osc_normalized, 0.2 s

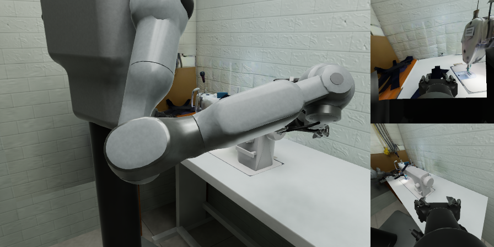R 292 -446 207, 74 33 -59, 40 -92 -1, 89. L 610 221 39, 88 -34 -33, -40 -91 -10, 51. Camera -482 -644 483, 75 58 -31, 61 -79 0

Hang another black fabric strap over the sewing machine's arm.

[0.000, 0.000, 0.000, 0.000, 0.000, 0.000, -1.00, -0.018, 0.013, 0.000, -0.010, 0.005, -0.024, -0.03]
